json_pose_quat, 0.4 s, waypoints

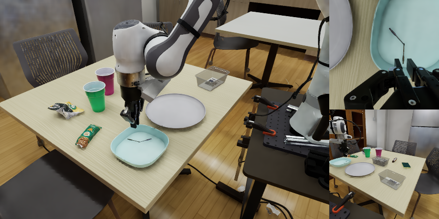R 577 265 81, 2 0 -100, -6 100 0, 16. Camera 215 790 583, 35 -74 -58, -91 -42 -1
{"arm": {"position": [0.577, 0.265, 0.081], "rotation": [0.009, -0.028, 1.000, 0.002], "gripper": 0.016}}

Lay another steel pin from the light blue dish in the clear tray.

{"arm": {"position": [0.588, 0.279, 0.032], "rotation": [0.000, -0.033, 0.999, -0.001]}}
